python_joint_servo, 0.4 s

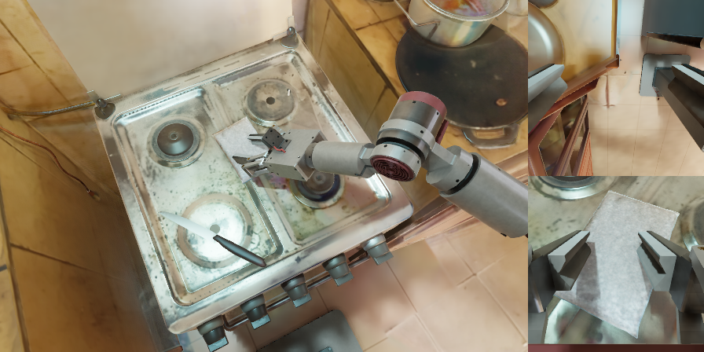R joints 146 -96 -108 -52 12 58 6, 583 -13 25, 62 36 -69, 50 -86 0, 43. L joints 36 47 -64 -113 -79 129 -69, 317 465 129, -1 -1 -100, 3 -100 1, 83. Camera 272 96 680, 34 -16 -93, -43 -90 0
right.servo_j([2.546, -1.671, -1.881, -0.901, 0.201, 1.014, 0.098])
right.gripper.move(0.043)
left.servo_j([0.636, 0.827, -1.124, -1.980, -1.376, 2.249, -1.213])
left.gripper.move(0.083)

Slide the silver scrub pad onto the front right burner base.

right.servo_j([2.500, -1.662, -1.886, -0.999, 0.149, 1.083, 0.148])
right.gripper.move(0.042)
